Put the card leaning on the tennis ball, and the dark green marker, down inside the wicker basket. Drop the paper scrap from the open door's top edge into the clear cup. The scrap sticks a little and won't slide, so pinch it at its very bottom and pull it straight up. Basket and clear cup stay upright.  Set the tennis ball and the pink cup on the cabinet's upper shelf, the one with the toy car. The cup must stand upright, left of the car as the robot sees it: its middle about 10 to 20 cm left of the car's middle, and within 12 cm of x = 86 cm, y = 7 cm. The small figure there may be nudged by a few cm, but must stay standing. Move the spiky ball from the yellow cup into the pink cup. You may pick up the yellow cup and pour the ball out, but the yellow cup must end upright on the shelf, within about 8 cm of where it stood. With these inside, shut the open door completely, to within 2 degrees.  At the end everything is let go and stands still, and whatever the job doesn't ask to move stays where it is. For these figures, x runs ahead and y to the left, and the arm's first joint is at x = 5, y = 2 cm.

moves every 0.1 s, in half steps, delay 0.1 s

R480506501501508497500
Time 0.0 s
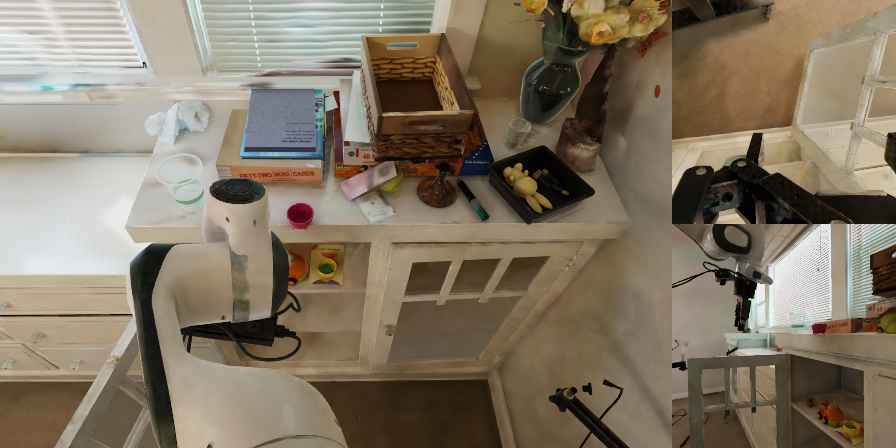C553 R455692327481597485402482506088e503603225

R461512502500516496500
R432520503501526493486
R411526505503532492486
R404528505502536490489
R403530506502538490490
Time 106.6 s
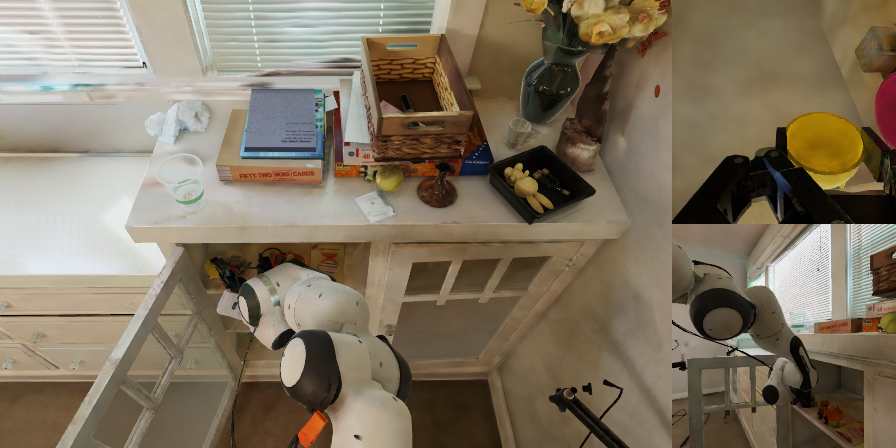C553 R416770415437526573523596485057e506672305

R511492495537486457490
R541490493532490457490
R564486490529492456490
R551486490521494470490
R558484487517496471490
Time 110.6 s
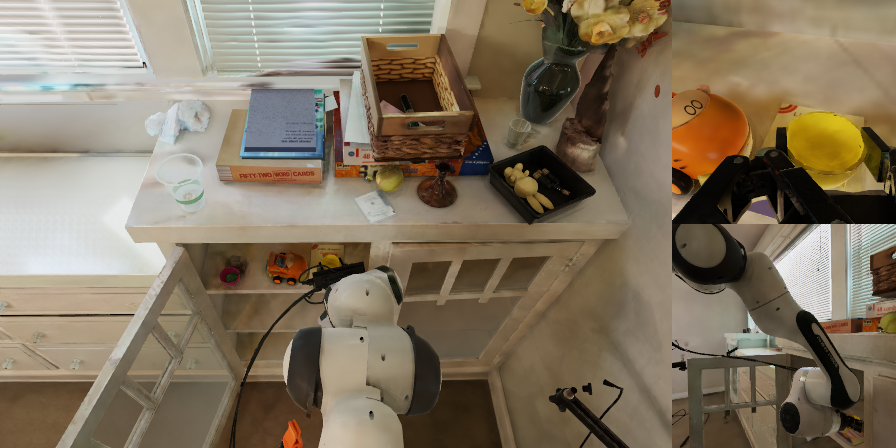C553 R497777423475537589596500527057e511657301

R481552512
R482546509
R481542507
R480540505
R480538505
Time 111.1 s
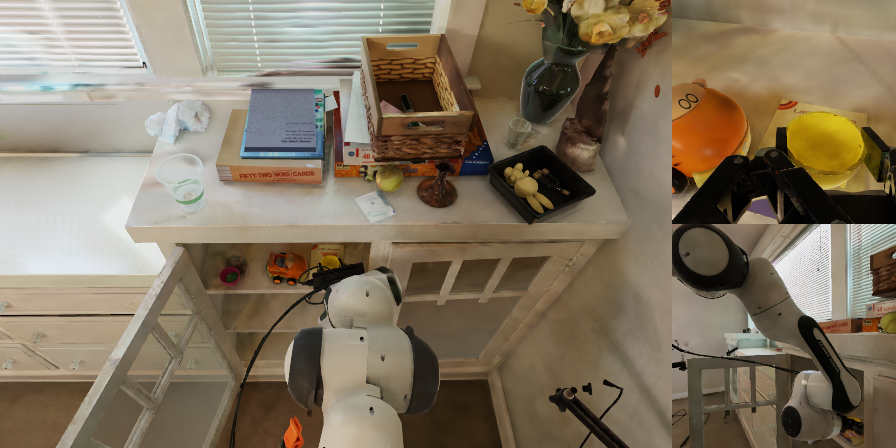C553 R497779423475537590596500527057e512660302

R479538504
R483538502
R491532500
R496522500
R497508499
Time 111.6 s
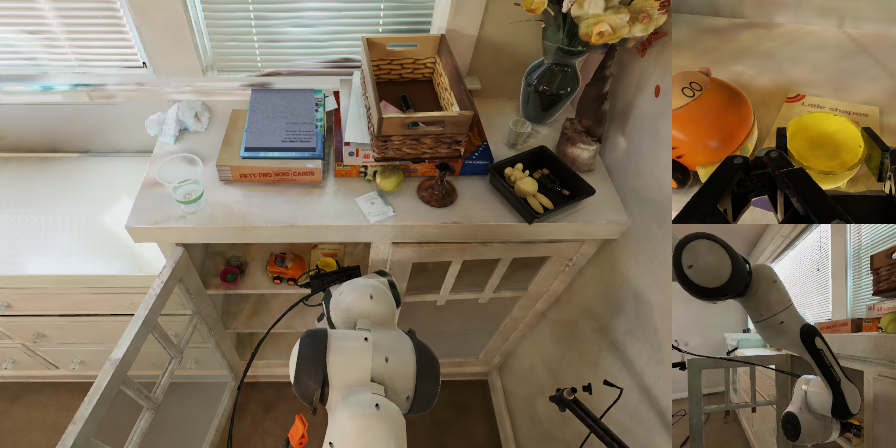C553 R495784424475537590596500527057e513663303

hold
R496496497
R497498495
R497498495
R498498496
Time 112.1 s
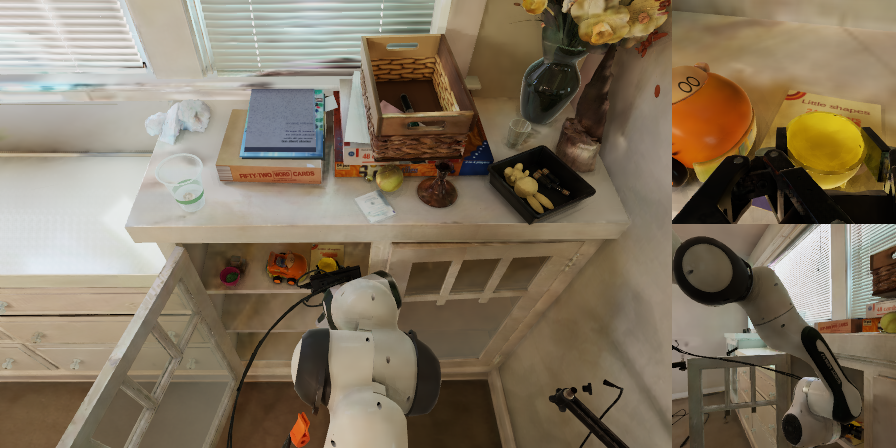C553 R495784424474537589596500528057e513664303

R498498496
R498496496
R498496496
R498496496
R498496496
R498496496
R498496496
R498496496
R498496496
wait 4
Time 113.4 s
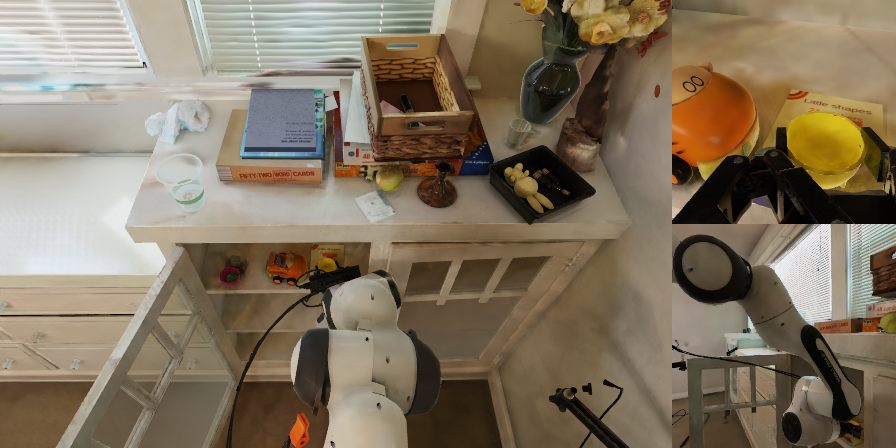C553 R494784424474537589596500528057e513664303

hold
hold
hold
R503500501500500500519
R503500501500500500519
R501500502500500500519
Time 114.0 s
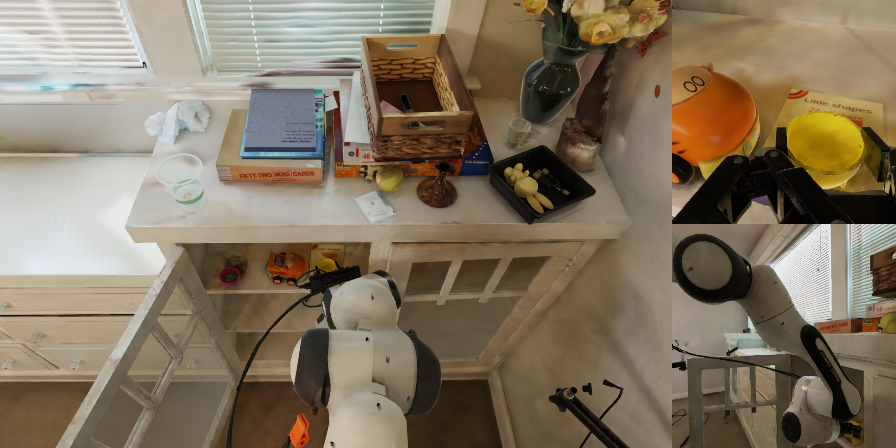C553 R494784424474537589596500528064e513663303

R501500502500500500512
hold
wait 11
R504496489
R507490479
R512478453
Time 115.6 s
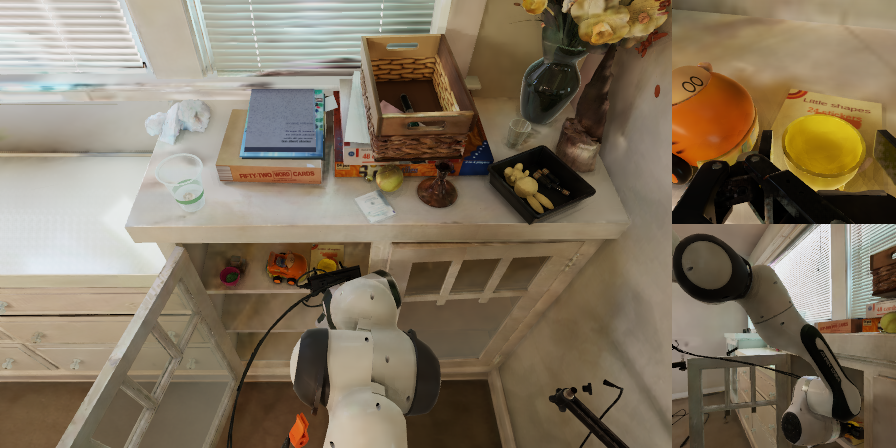C553 R495784423474538589596500528076e513662303

R519466430
R524452414
R526440404
R521448422
R514432412504500500505e533408450
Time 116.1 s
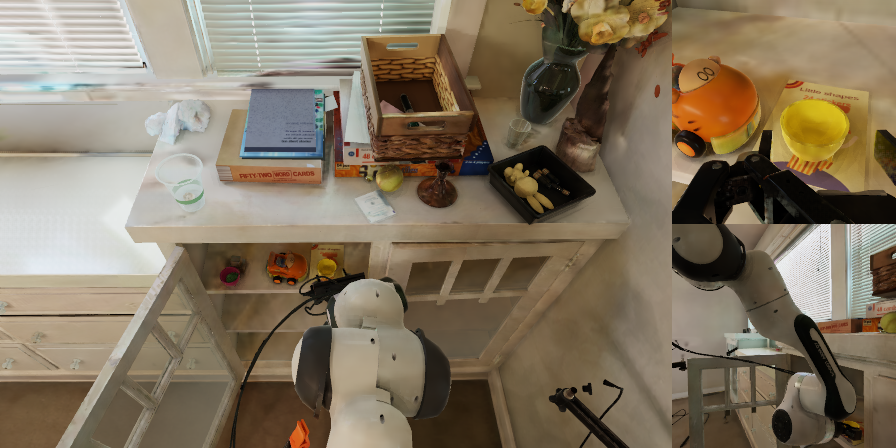C553 R498779413475539588596501527076e515652299

R508416400506500499505e529396436
R505396386505500497507
R507380376505500497500
R515368383507500496506
R519362390507500496500
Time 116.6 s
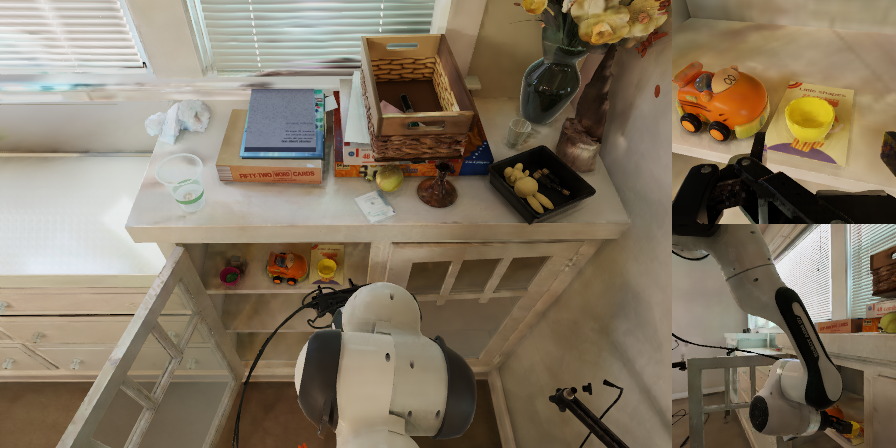C553 R501765397475540588596502526085e517636288

R530356409507502496500
R536356424506502499500
R547354443
R554354455
R561354465
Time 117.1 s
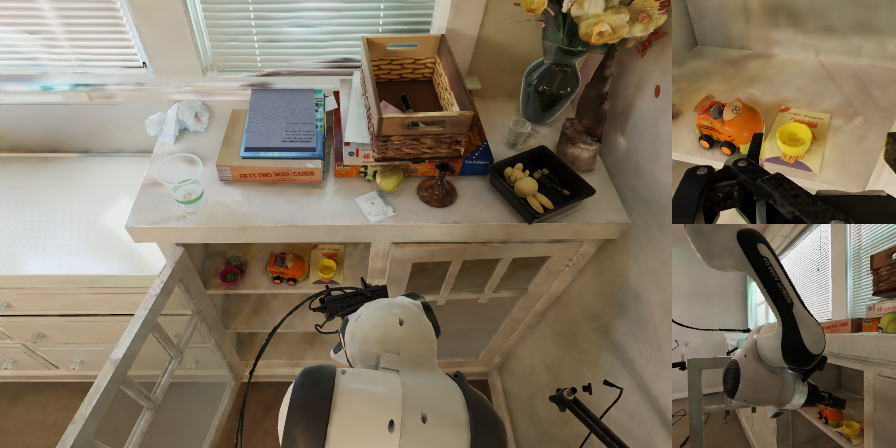C553 R509741387476538590597501525088e515618270

R563356473501502497500
R562358476
R560362477
R561366478
R563368479500502500500
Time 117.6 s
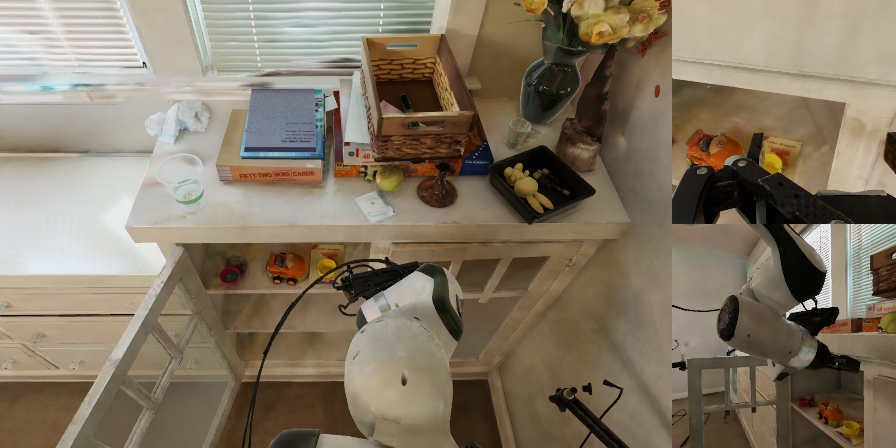C553 R522714386477537590597500525088e511608252

R564372481
R564374486
R555384504502504499500
R548396521
R530422547
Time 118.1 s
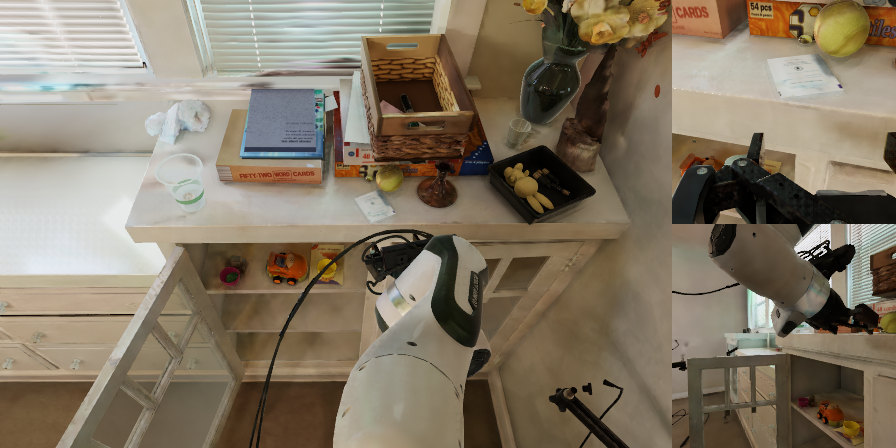C553 R534689385479537591597500522088e507605241

R519448569
R510474564
R503494572
R498506572
R496510572496500500500
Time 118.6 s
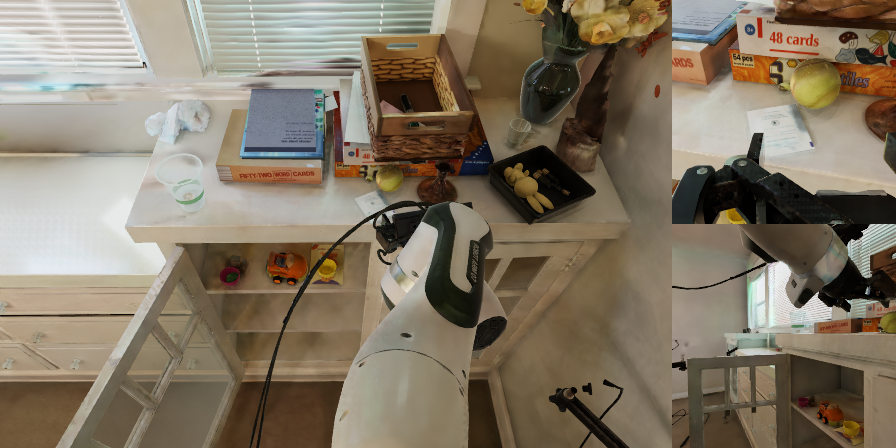C553 R537679393480536591598500521088e507605242

R496510567
R495510561
R494512546
R496512540
R496514536
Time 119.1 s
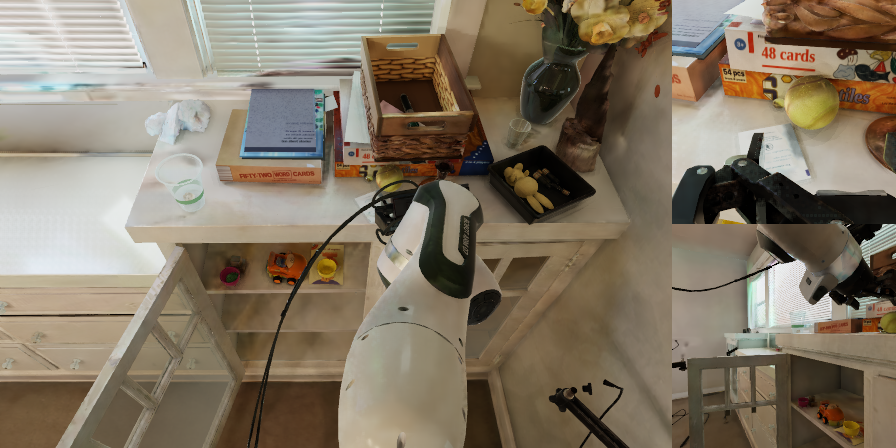C553 R537678401481537591598500521088e509606247

R496512536
R494512537
R494512537
R493514535
R492514529
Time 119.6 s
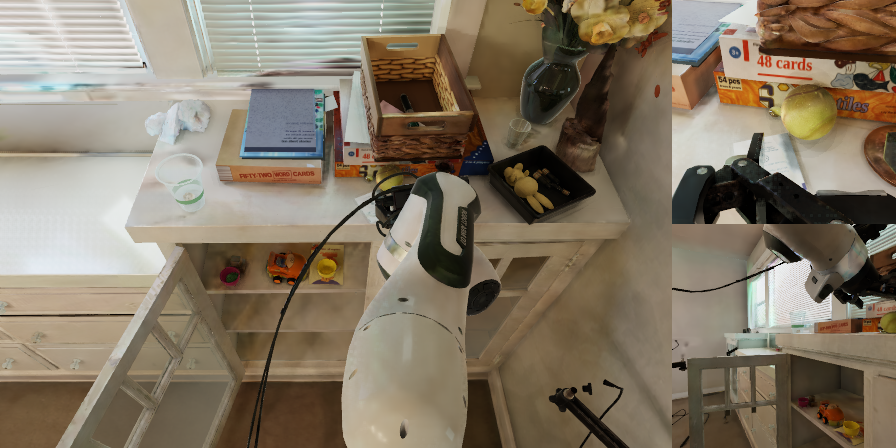C553 R537677404481537591598500520088e510607250

R494516523
R494518519
R493518517
R493518517
R492516515
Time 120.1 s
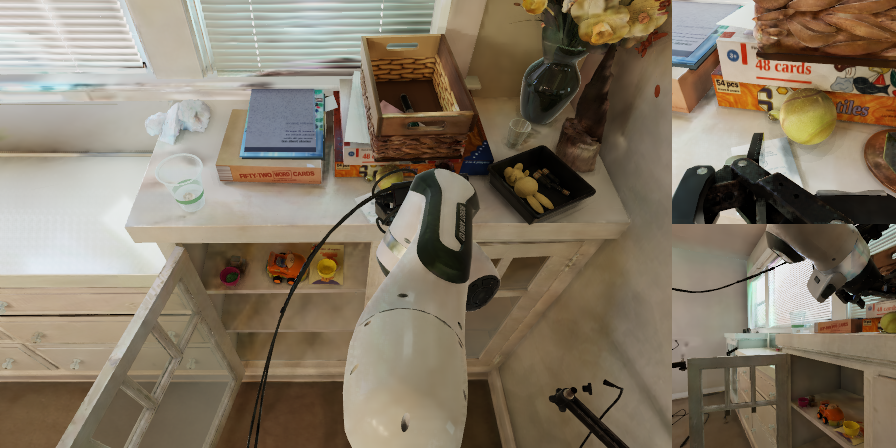C553 R537677405481537591598501520088e510608251

R494516514
R498512510
R503506505
R505500502
R506496499
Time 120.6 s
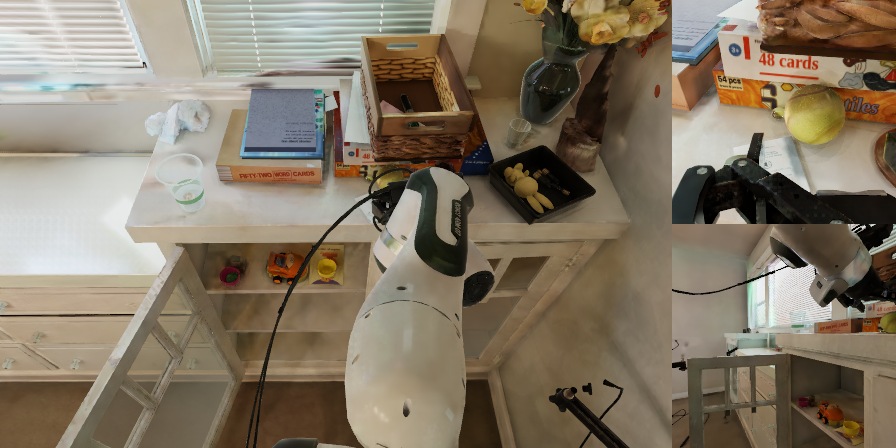C553 R536679407480538590598501521088e511608253

R503496496
R500496496
R498498496
R496498497
R498498496
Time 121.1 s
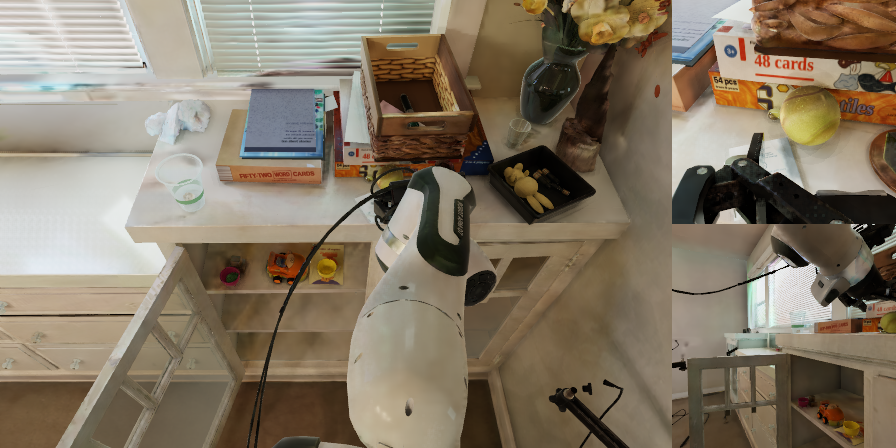C553 R537679407480538591598501521088e511609253

R498498496
R498498496
R498498496
R498498496
R498498496
R498498496
R498498496
R498498496
R498500496
R498500496
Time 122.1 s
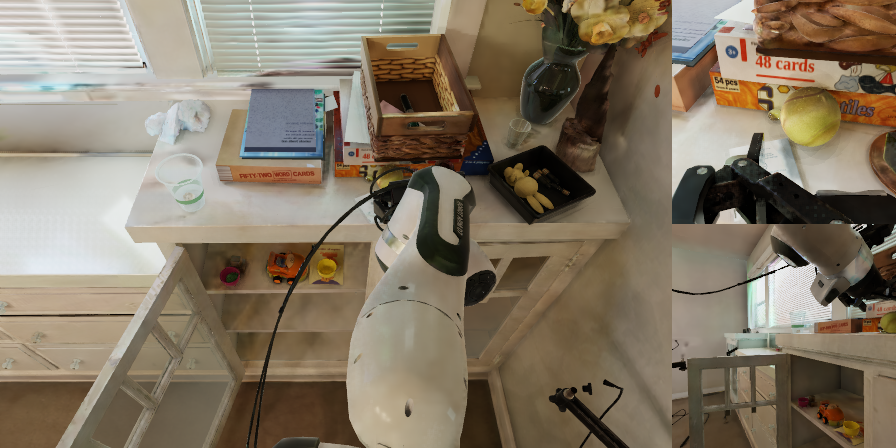C553 R537678407480537591598500521088e511609253

R498502496
R498502496
hold
hold
hold
hold
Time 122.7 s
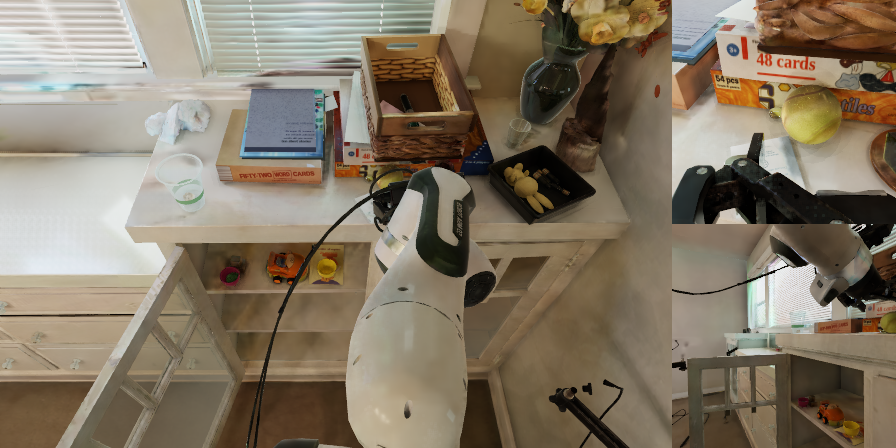C553 R536679407480538590598500521088e512609254

hold
R497508517
R494516532
R490528556
R488538573
R491542585
R496536573
R501532569
R503526564501506497500
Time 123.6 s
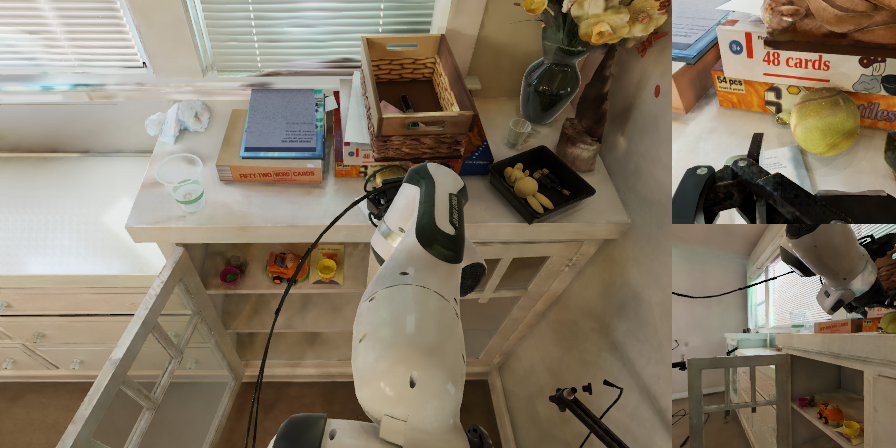C553 R533684415477537590597501524088e513612260

R503520559500506496500
R501520555498506496500
R503520550498506496500
R504520547499506498500
R503520546499506498500
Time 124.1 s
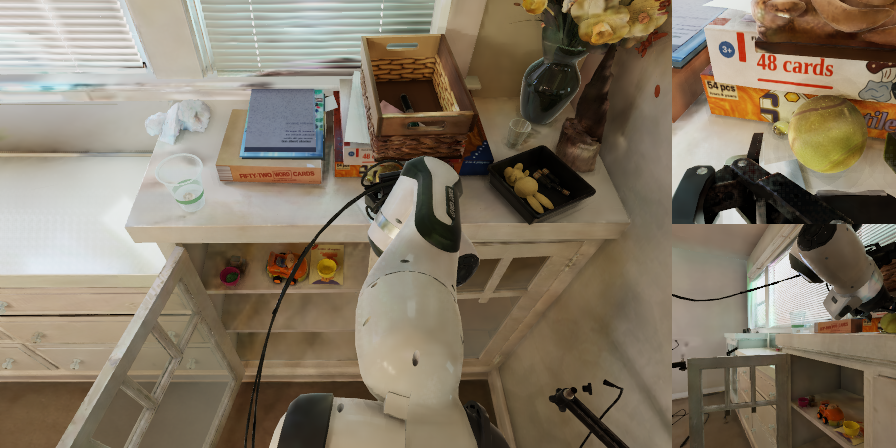C553 R532685420478537590597501524088e515614265

R504520543499506498500
R503518541498506496500
R504516536498506496500
R504514530498506496500
R504512527498506496500
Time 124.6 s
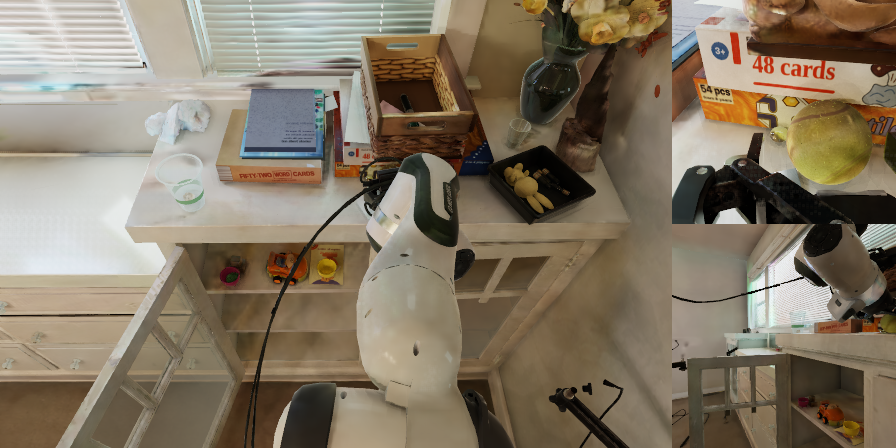C553 R532686423478536590597501523088e515616267

R505512524
R504512522
R504512522
R502512521
R501508515
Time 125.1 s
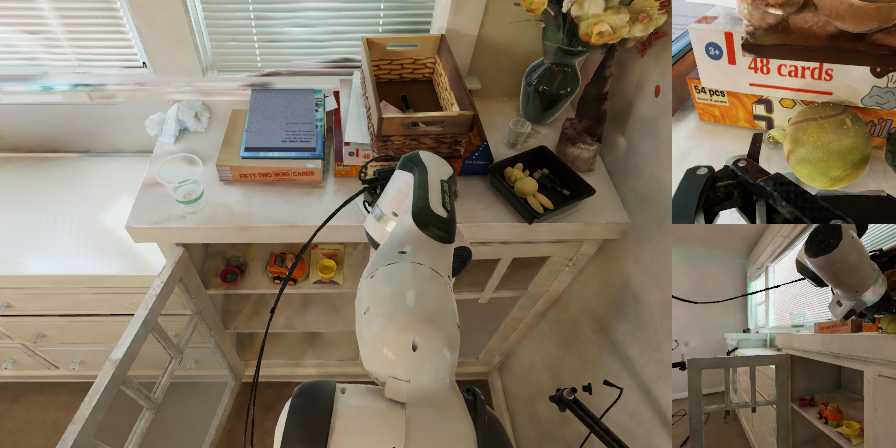C553 R532687425480537591598500522088e515617269

R503504510
R504500503
R504496498
R503496496
R502496495
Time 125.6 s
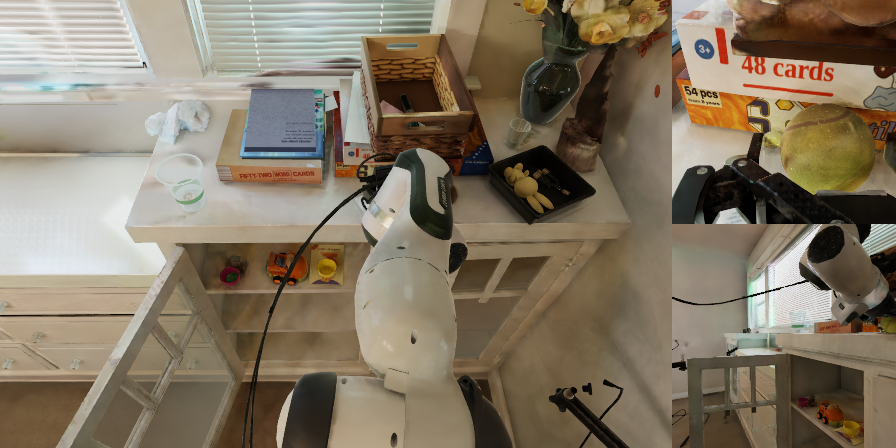C553 R532688427481538591598500521088e516618271

R502498495
R502498495
R502498495
R502498495
R500498496
R500498496
R497498495
R497498495
R497498495
R497498495
R497500495
R497502495
R498502496
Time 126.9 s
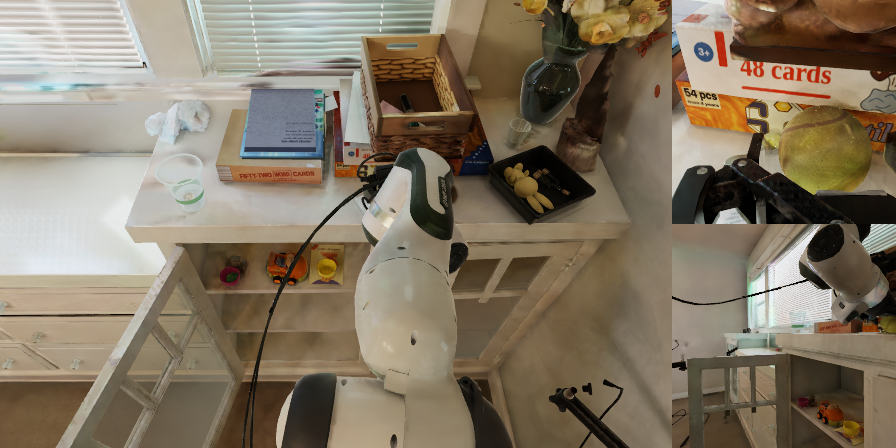C553 R533688426481538591598499521088e516618271

hold
hold
hold
hold
R501498502501498502460
R501498502501498502460
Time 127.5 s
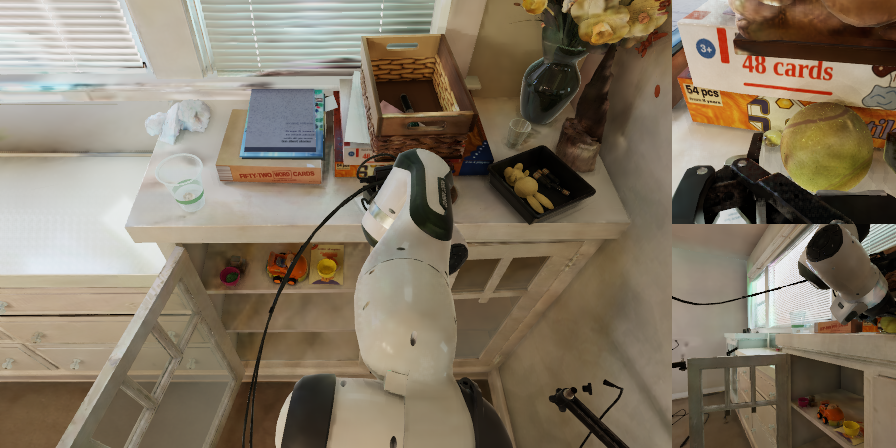C553 R533688426481538591598499521084e516618270

R500498500501498502460
R498500501501498502460
R498500501500500500460
R498500501500500500460
R498500501500500500460
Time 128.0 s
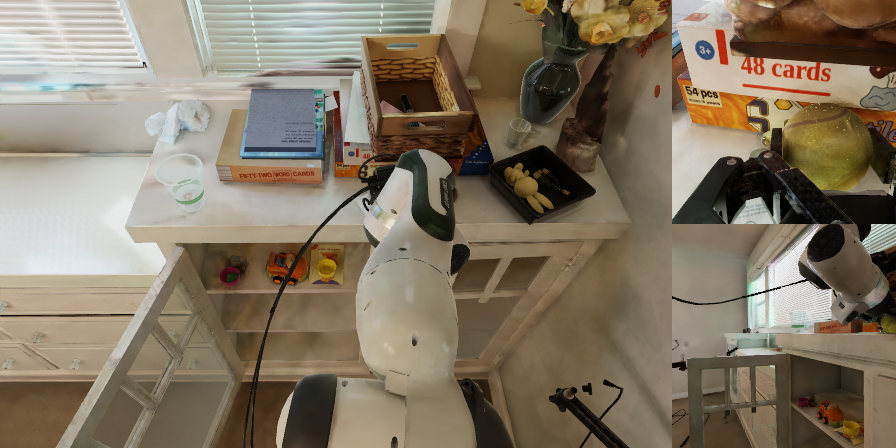C553 R533688426481537591598500521063e516618270

R498500501500500500460
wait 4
R498494496
R500486491
R505474470
R510464448
R515462423497500499490
R517464404
